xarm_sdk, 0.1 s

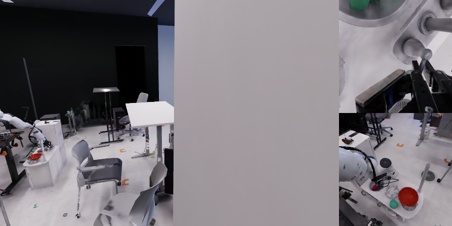R 714 139 61, 28 30 -91, 61 67 41, 12. Camera 1980 -2633 1281, 22 94 -26, 97 -23 0
arm.set_servo_cartesian([714.1, 139.4, 61.2, 155.7, -0.1, 137.7])
arm.set_gripper_position(118)

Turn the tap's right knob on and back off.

arm.set_servo_cartesian([708.2, 131.1, 60.3, 157.3, -4.7, 124.8])
arm.set_gripper_position(116)
